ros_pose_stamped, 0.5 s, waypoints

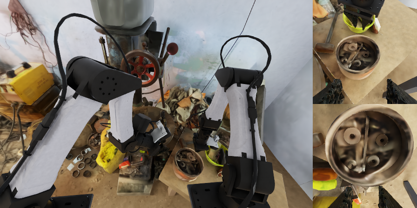R 282 -322 253, 0 -2 -100, -99 15 0, 27. L 236 -108 393, 11 -82 -57, -97 -20 10, 46. Camera -63 -8 915, 75 -11 -65, -9 -99 6
right_pose: {position: {x: 0.2819, y: -0.3221, z: 0.2528}, orientation: {x: 0.653, y: -0.757, z: 0.006, w: 0.008}}
right_gripper: {position: 0.0270}
left_pose: {position: {x: 0.2365, y: -0.1080, z: 0.3934}, orientation: {x: 0.700, y: -0.542, z: 0.329, w: 0.327}}
left_gripper: {position: 0.0460}

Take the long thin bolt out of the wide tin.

right_pose: {position: {x: 0.2791, y: -0.3212, z: 0.2111}, orientation: {x: 0.630, y: -0.776, z: -0.008, w: 0.005}}
right_gripper: {position: 0.0271}
left_pose: {position: {x: 0.2409, y: -0.1335, z: 0.3665}, orientation: {x: 0.624, y: -0.566, z: 0.390, w: 0.372}}
left_gripper: {position: 0.0448}
